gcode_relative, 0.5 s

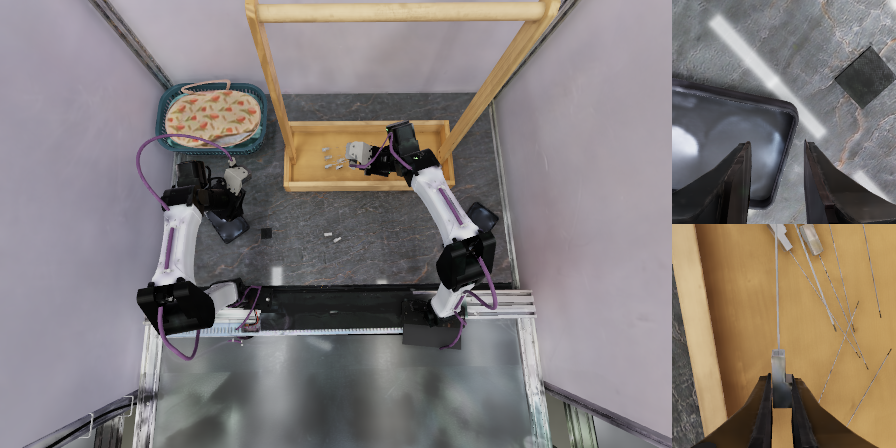R 428 -54 143, 23 65 -73, 96 -1 29, 8. L 260 325 117, 32 -34 -89, -54 -83 13, 24. Camera 47 10 1004, 21 2 -98, 9 -100 0

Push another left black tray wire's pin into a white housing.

T1 G91 G1 X46.1 Y-25.2 Z-61.1 A-6.3 B10.9 C-17.9 S0.0
T2 G91 G1 X31.0 Y70.3 Z-45.5 A2.3 B-2.9 C-9.4 S30.5
